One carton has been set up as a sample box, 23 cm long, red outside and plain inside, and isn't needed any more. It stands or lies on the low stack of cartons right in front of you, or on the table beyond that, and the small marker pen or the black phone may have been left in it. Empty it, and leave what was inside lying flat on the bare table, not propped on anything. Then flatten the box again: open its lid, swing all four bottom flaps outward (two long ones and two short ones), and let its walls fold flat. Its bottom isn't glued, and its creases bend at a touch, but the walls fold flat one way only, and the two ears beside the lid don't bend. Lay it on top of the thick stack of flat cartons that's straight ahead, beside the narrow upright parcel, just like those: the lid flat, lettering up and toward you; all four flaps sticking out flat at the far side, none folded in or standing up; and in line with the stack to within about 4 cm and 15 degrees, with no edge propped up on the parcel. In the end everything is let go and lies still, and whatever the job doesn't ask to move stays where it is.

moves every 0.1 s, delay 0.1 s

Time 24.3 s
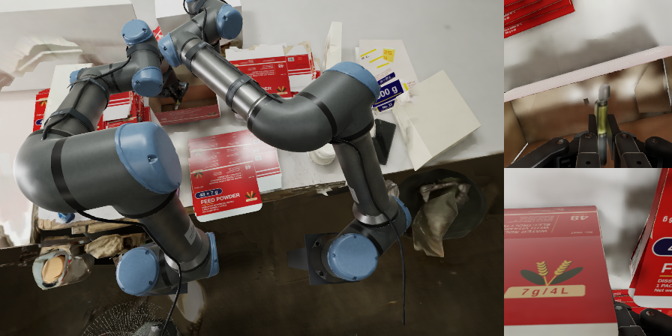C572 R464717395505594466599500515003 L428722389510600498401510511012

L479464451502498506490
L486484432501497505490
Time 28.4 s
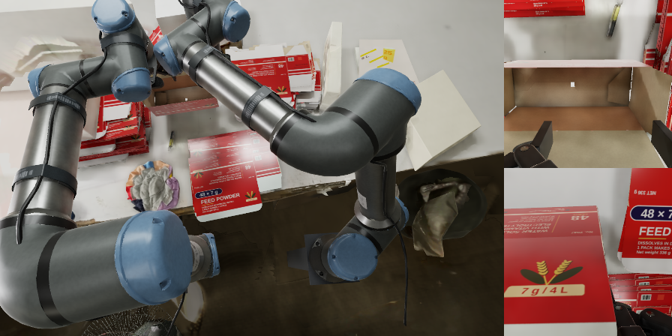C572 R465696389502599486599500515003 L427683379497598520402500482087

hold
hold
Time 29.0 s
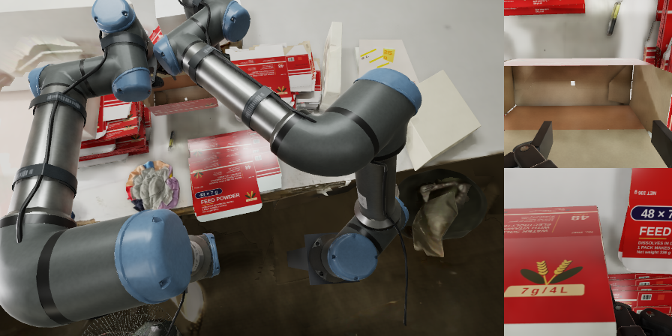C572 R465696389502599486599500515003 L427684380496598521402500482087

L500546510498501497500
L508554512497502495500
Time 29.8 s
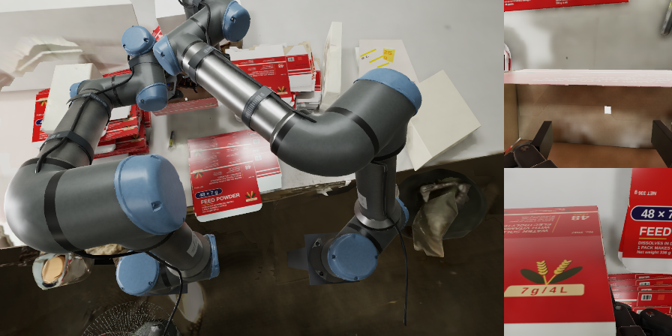C572 R465696389502599486599500515003 L439715389514598516402516486087

L525539506497501494500
L517538505498500497500
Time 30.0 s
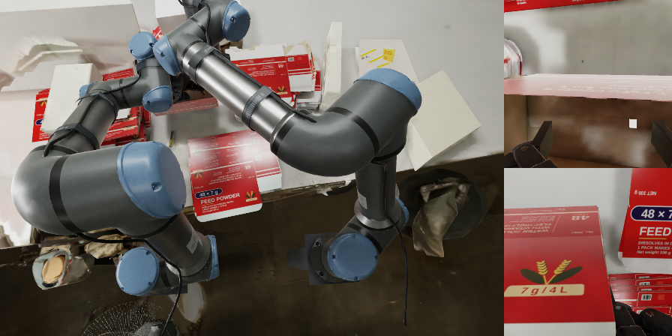C572 R465696389502599486599500515003 L444722391520597514403521487087

L512538504
L507532503
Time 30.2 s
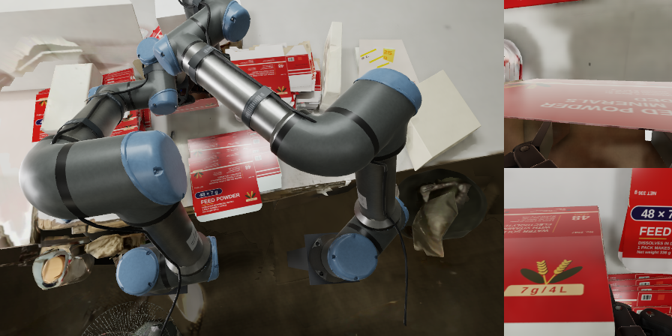C572 R465696389502599486599500515003 L447729392521597514404523486087

L506526501
L504514500
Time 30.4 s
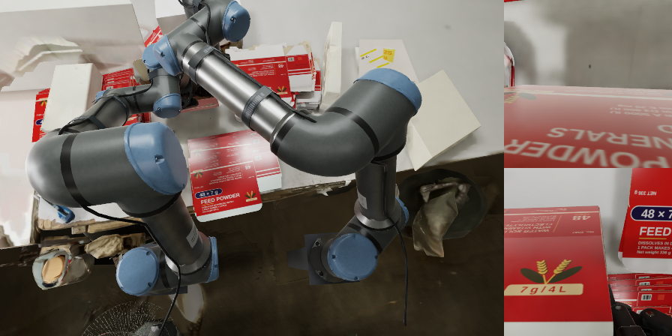C572 R465696389502599486599500515003 L448735393521597514404523486087

L502507499
L498493498
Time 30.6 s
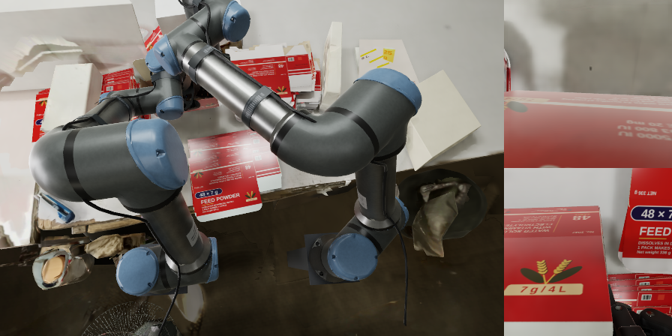C572 R465696389502599486599500515003 L449737393521597514404523486087

L496485497
L486472496502499504500
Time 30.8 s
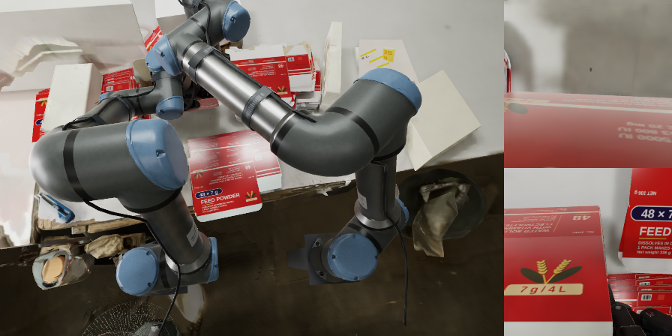C572 R465696389502599486599500515003 L449736392521597513404523486087

L478465496503499507500
L462471496506497517500
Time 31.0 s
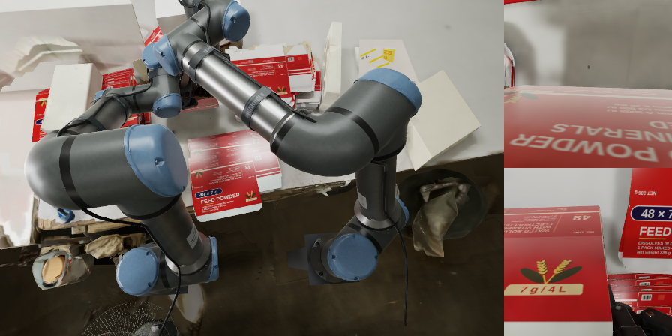C572 R465695389502599486599500515003 L446731392519597514403521486087

L451482496508495524500
L451498500509495525500
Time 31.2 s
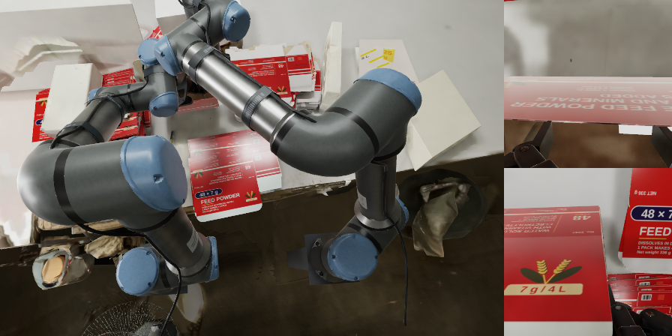C572 R465695389502599486599500515003 L439726391508598518402510485087

L458506502507496520500
L475522506504498511500
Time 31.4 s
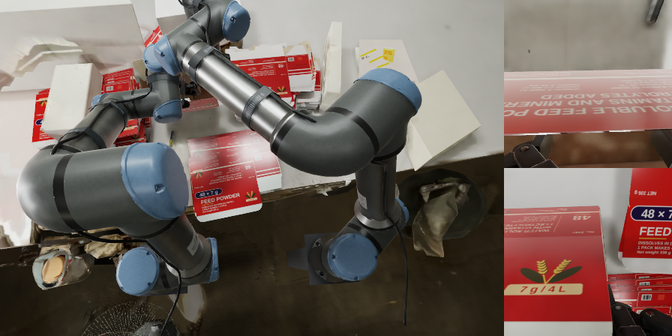C572 R465695389502599486599500515003 L430725391491597523402495482087

L486533507501499504500
L496534506
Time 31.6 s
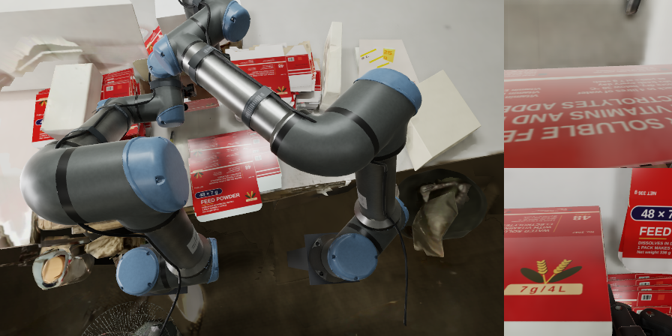C572 R465695389502599486599500515003 L426729392484596525403489480087

L496527505
L498514502
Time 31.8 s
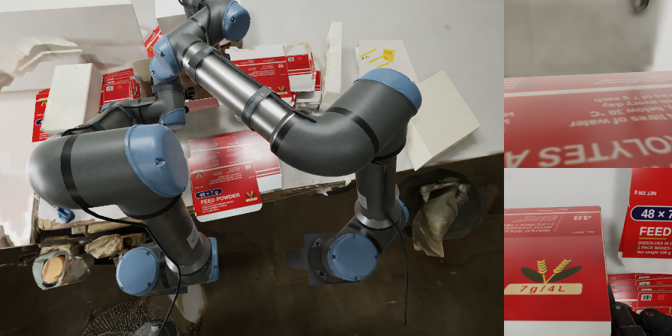C572 R465695389502599486599500515003 L425735393485596525403489480087

L498507500
L502492497500500499500
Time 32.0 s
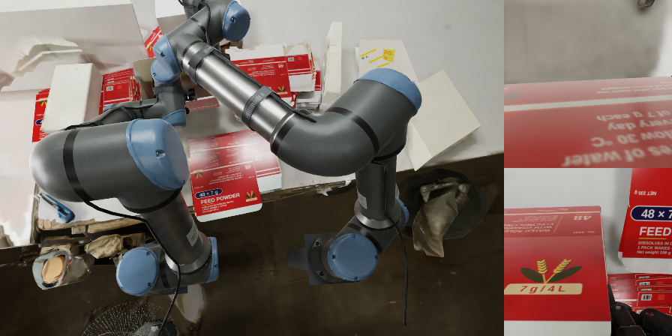C572 R465695389502599486599500515003 L425738394485596525403489480087

L504484495499501497500
L510464489497502493500
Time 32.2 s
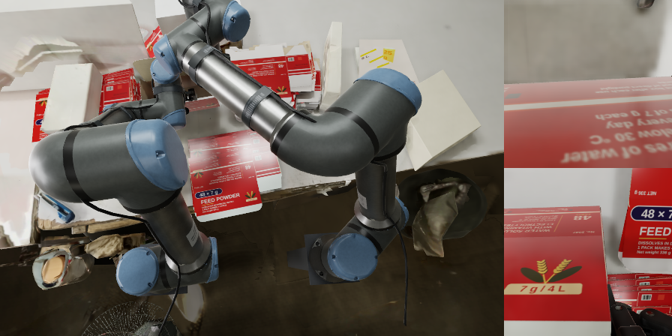C572 R465695389502599486599500515003 L425737393486596524402490480087

L513450486495502491500
L510434484496502491500
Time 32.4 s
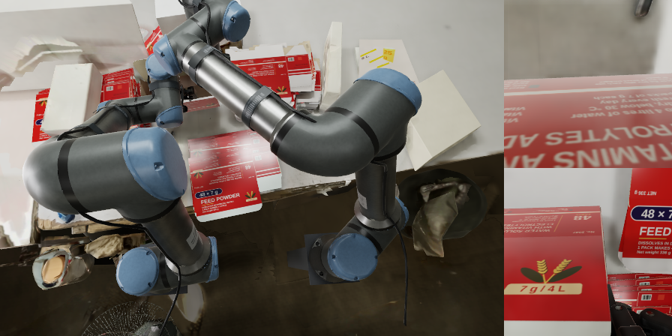C572 R465695389502599486599500515003 L427730391490597522402494482087

L504431484497502492500
L493428483499501495500
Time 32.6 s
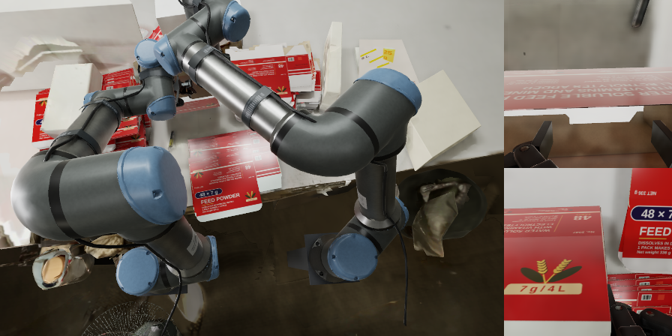C572 R465695389502599486599500515003 L429718388496598520401500483087

L487429483
L487433483
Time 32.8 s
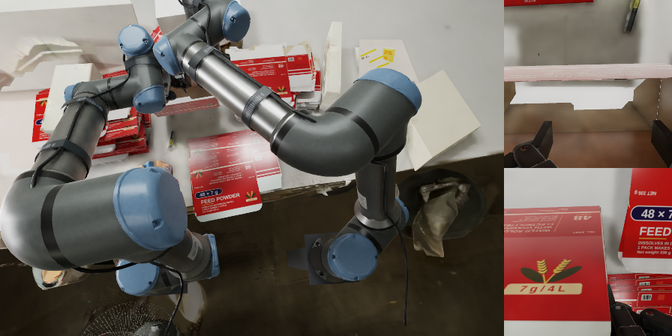C572 R465695389502599486599500515003 L428705385500598519401503484087

L491437484
L495453487
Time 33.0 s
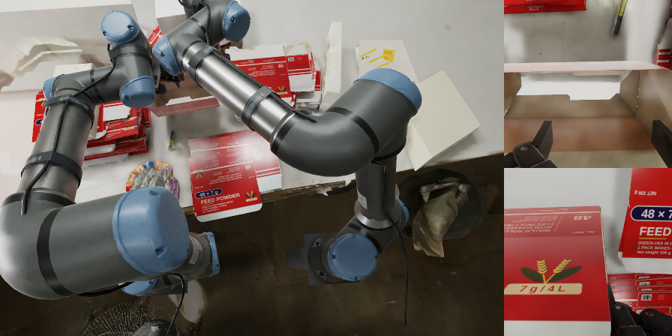C572 R465695389502599486599500515003 L426693382500598519401503484087

L496466491
L499484496
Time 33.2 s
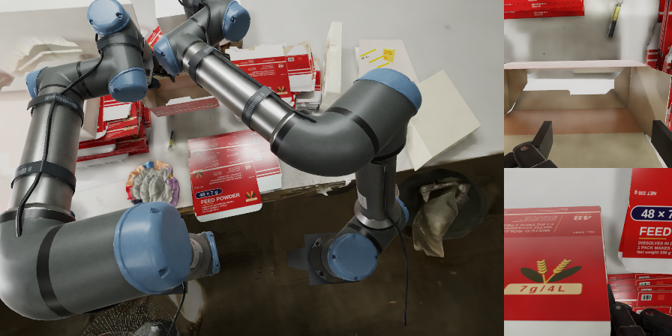C572 R465695389502599486599500515003 L425685380500598519401503484087

L500492498
hold
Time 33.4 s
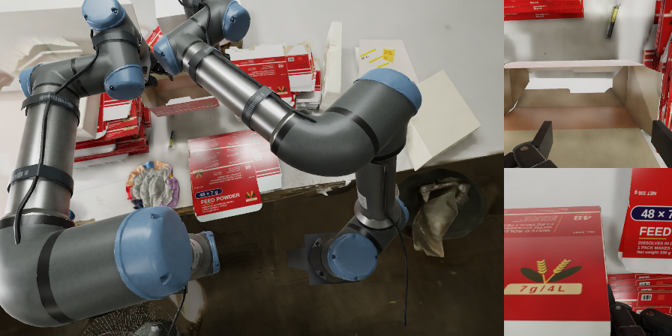C572 R465695389502599486599500515003 L425682379500598519401503484087

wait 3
L497494498
L493489497
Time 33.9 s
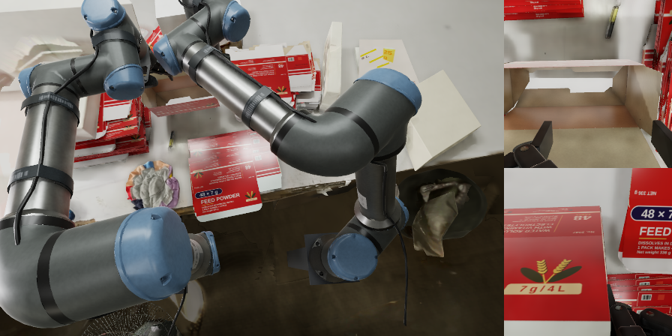C572 R465695389502599486599500515003 L425682379500598519401503484087

R500491500503500501497 L487478496
R501483501506500502497 L484471495
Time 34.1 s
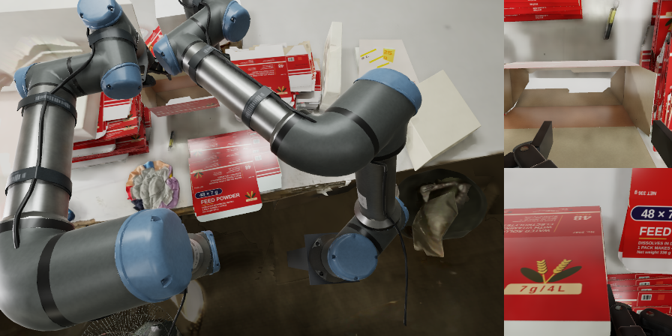C572 R465695389502599487599500515003 L423680378500598519401503484087

R506464502514500503497 L482466496500502500500
R510453504519500504497 L483466497500503500500
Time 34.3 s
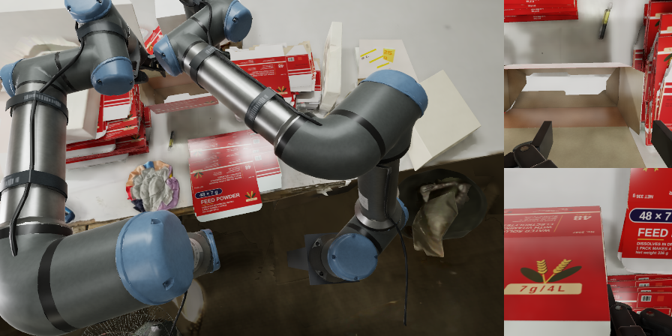C572 R465691389500600492599501515003 L420674377500598519401503484087

R533455506523501504497 L487468505501507500500
R552468509524501504497 L491470511502510499500
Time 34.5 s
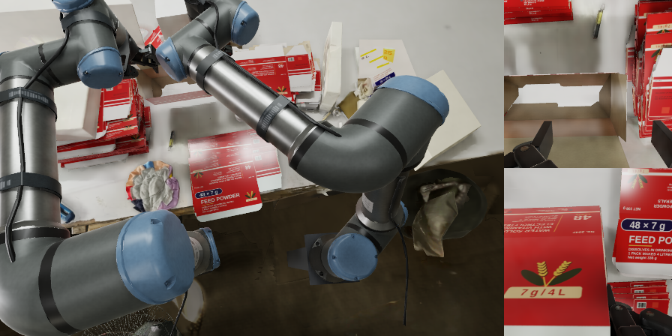C572 R467682390497600505599502515003 L417668377500598519401503486087

R569486510522502503497 L498477520502515499500
R570494510520502503497 L502483524502517498500
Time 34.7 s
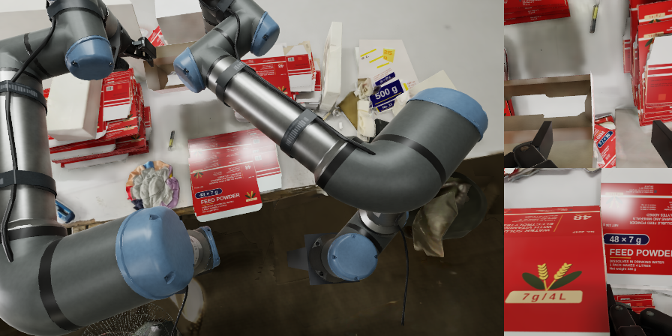C572 R478677392494598520599503515003 L416663379502598521400504494087

R572503511518502502497 L511491526502518498500
R571504513518502501497 L516495526503519498500
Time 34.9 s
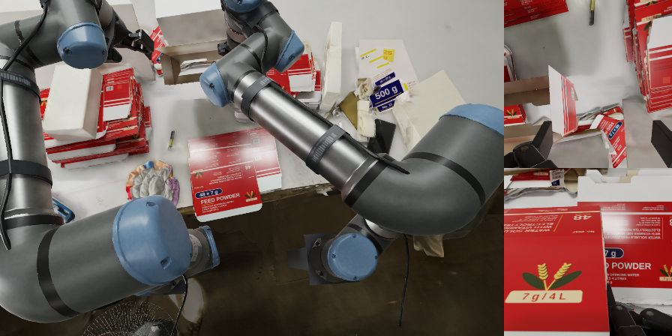C572 R490676395492595532599504514003 L417660383506598521400505505087

R571508516517502501497 L526502527503521498500
R570511518516502501497 L532505529504524498500
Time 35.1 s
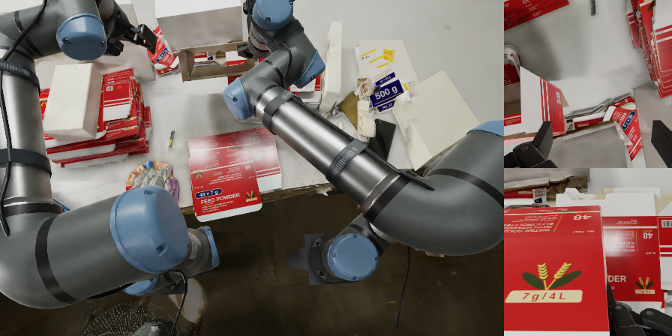C572 R503677398491590542599504513003 L420659388509597522402506517087

R569515521516501501497 L543511530504526498500
R567517523515500501497 L548515531504528498500
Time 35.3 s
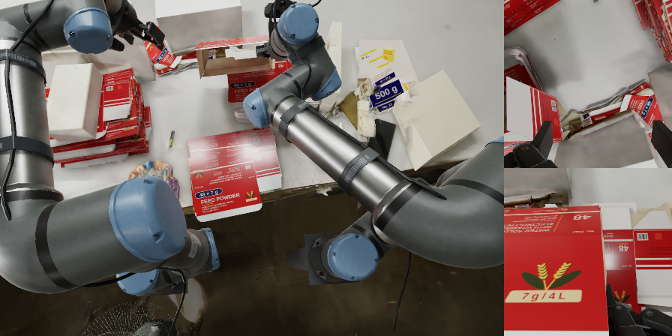C572 R516679402490585552599504513003 L426660394514596523406506532087

R565520525515500501497 L553518530504528497500
R564523525514500501497 L552518530504528497500
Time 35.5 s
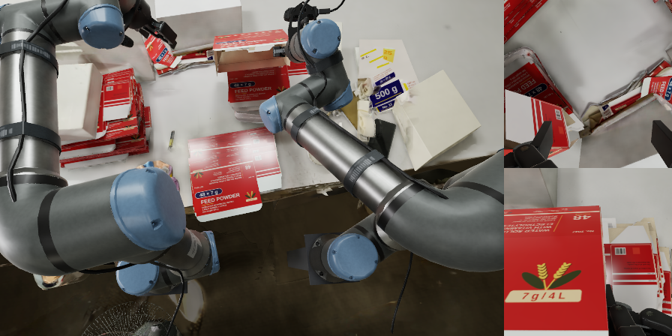C572 R528682407489579560599504513003 L435663399520595522413506549087

R561525525514500501497 L553518530504528497500
R560525525513500501497 L553518531504528498500
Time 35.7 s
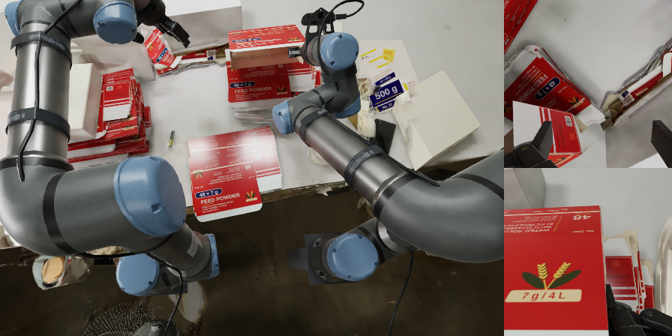C572 R539685412488573567599504513003 L445666405525594521423506564087

R544530519509500501497 L553519530504528498500
R531533512506500500497 L552519529504528497500
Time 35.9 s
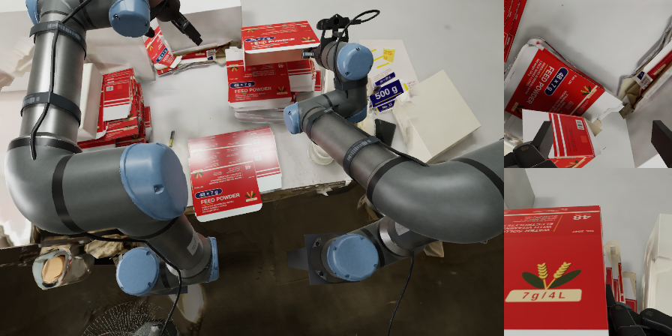C572 R549690417487567573599504514003 L454670411530594519436505577087

R513537504 L553520528503527497500
R507539501 L553521527503526497500
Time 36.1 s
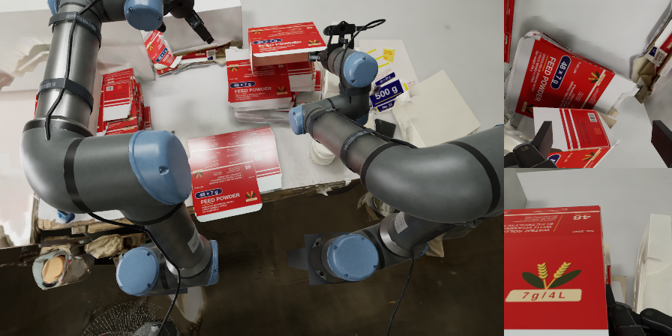C572 R554695419487564575599504514003 L463673417535593515451504587087

R501534495 L554522525503523498500
R502528492 L553523523503521498500
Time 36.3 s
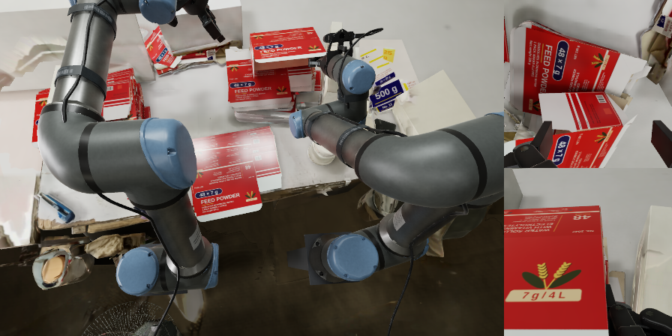C572 R554702419487564576599503514003 L473677422538592511466503594087

R502523488 L555525519502517499500
R501524487499500499497 L555528517502514499500
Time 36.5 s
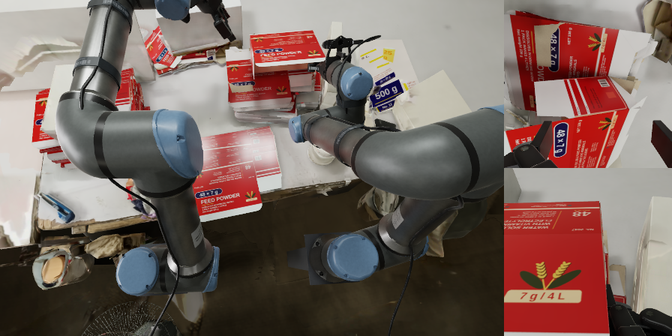C572 R555706417487564576599503514003 L483680426541591508478501597087

R498520489500499492497 L555530512501508499500
R496516492500499486497 L554531509501504499500
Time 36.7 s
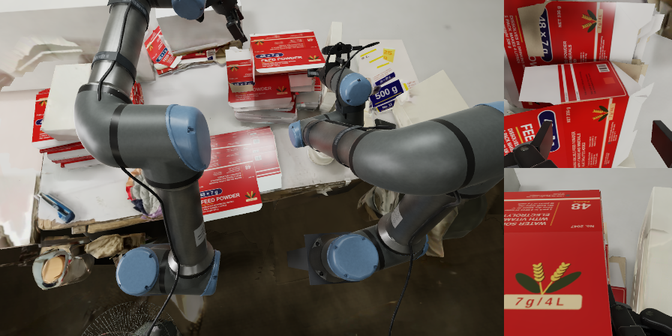C572 R555709415488564576599502514003 L493685430542591506486500599087

R494510495501498480497 L549529505
R493508496501499479497 L544527504
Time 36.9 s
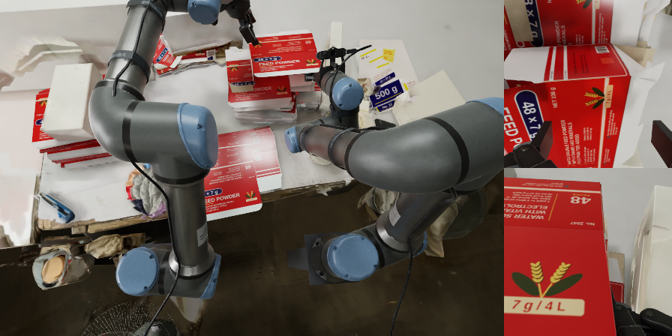C572 R554711414493564577599492515003 L502691431542591505488500599087

R494505498501499481497 L531520503
R495505499500499485497 L522515502
